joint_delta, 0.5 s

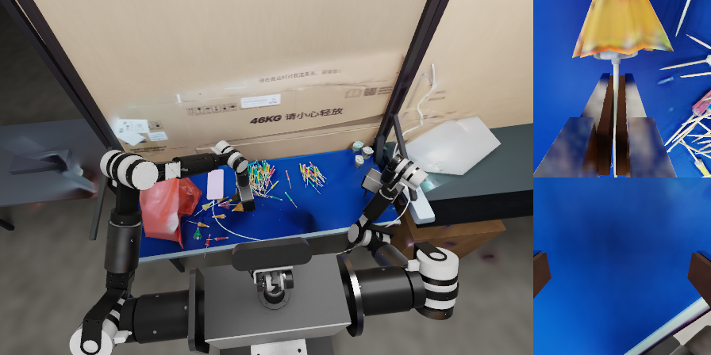R joints 140 -95 -66 -112 -46 149 -10, 407 -469 51, 2 -2 -100, -70 -72 0, 74. L joints -43 105 52 -82 23 -54 31, 432 59 82, 0 0 -100, 99 14 0, 2. Camera -160 13 1218, 53 -3 -85, -11 -99 -3

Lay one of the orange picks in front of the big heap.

L580607490627504482434498
